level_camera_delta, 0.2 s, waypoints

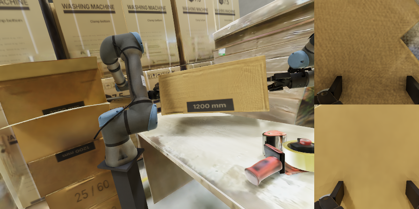R 544 145 747, -89 0 46, 37 59 72, 88. L 61 146 989, 83 7 -55, 22 87 44, 88. Camera 353, -4 20 98, 98 18 0

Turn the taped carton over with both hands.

R492505505505500498499 L494507503505507501500
